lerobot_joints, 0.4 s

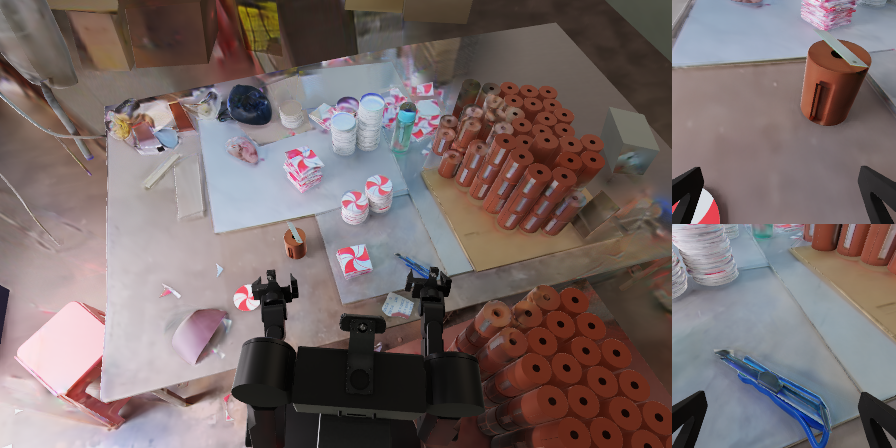R joints 5 6 -1 -106 -6 -1 33, 438 -241 101, 93 -2 -37, -2 -100 0, 99. L joints -12 -3 5 115 4 7 -38, 382 267 107, 89 15 -43, 17 -99 2, 99. Camera -179 50 1384, 53 2 -85, 6 -100 2
{"right_j1.pos": 4.8, "right_j2.pos": 5.6, "right_j3.pos": -1.4, "right_j4.pos": -105.6, "right_j5.pos": -5.6, "right_j6.pos": -1.1, "right_j7.pos": 32.6, "right_grip.pos": 99, "left_j1.pos": -12.5, "left_j2.pos": -3.0, "left_j3.pos": 5.0, "left_j4.pos": 114.7, "left_j5.pos": 3.8, "left_j6.pos": 6.8, "left_j7.pos": -38.1, "left_grip.pos": 99}

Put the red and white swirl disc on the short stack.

{"right_j1.pos": 4.8, "right_j2.pos": 5.6, "right_j3.pos": -1.4, "right_j4.pos": -105.6, "right_j5.pos": -5.6, "right_j6.pos": -1.1, "right_j7.pos": 32.6, "right_grip.pos": 99, "left_j1.pos": -18.9, "left_j2.pos": -1.6, "left_j3.pos": 9.0, "left_j4.pos": 119.1, "left_j5.pos": 3.6, "left_j6.pos": 10.3, "left_j7.pos": -40.7, "left_grip.pos": 99}
